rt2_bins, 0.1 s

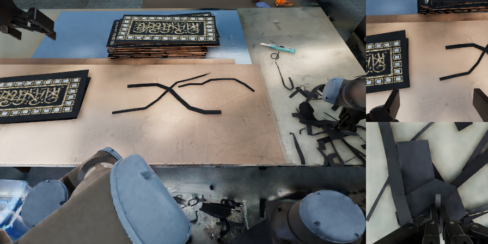R 371 -612 37, 0 0 -100, -96 27 0, 6. L 373 403 439, 50 0 -87, 0 -100 0, 88. Camera -113 -2 762, 57 3 -82, 3 -100 -1

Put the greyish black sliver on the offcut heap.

0 128 128 129 128 128 128 244 128 128 128 128 128 128 0
